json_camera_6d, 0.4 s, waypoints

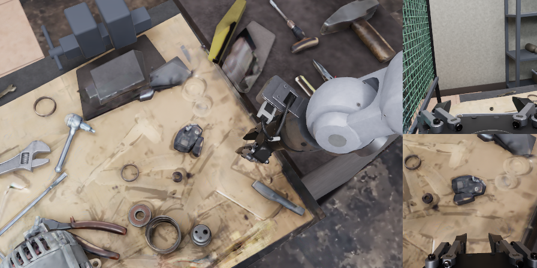R 81 22 816, -36 15 92, 51 -79 33, 33. L -424 245 544, -36 -73 58, 93 -33 17, 90. Camera 846, 0 -39 -92
{"right": {"position": [0.081, 0.022, 0.816], "rotation": [-0.780, -0.589, -0.211, 0.511, -0.794, 0.329], "gripper": 0.033}, "left": {"position": [-0.424, 0.245, 0.544], "rotation": [-0.068, -0.597, -0.799, 0.929, -0.330, 0.167], "gripper": 0.090}}

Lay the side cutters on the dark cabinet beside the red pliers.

{"right": {"position": [-0.054, 0.101, 0.783], "rotation": [-0.830, -0.411, -0.376, 0.267, -0.886, 0.379], "gripper": 0.032}, "left": {"position": [-0.424, 0.245, 0.544], "rotation": [-0.068, -0.597, -0.799, 0.929, -0.330, 0.167], "gripper": 0.090}}
